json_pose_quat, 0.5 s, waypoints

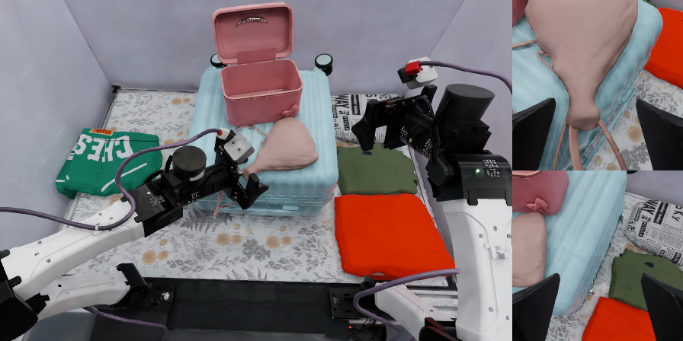R 314 -247 376, 86 32 -39, 35 -94 0, 89. L 247 6 261, 56 -79 -26, -81 -58 2, 89. Camera -97 -3 847, 51 0 -86, 3 -100 1
{"right": {"position": [0.314, -0.247, 0.376], "rotation": [0.098, -0.819, -0.150, -0.545], "gripper": 0.089}, "left": {"position": [0.247, 0.006, 0.261], "rotation": [0.284, 0.710, -0.357, 0.537], "gripper": 0.089}}

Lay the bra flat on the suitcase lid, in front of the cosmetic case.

{"right": {"rotation": [0.098, -0.818, -0.150, -0.546]}, "left": {"position": [0.228, 0.093, 0.330], "rotation": [0.222, 0.755, -0.310, 0.534], "gripper": 0.090}}
